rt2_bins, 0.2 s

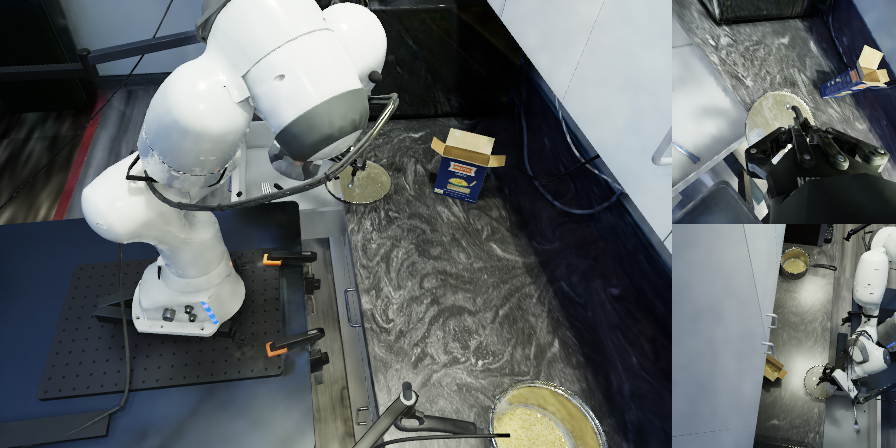R 354 289 98, 60 19 -77, 69 -61 39, 13. Camera 189 -567 869, 8 66 -75, 99 -13 0

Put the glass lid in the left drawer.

0 78 157 130 136 126 162 255
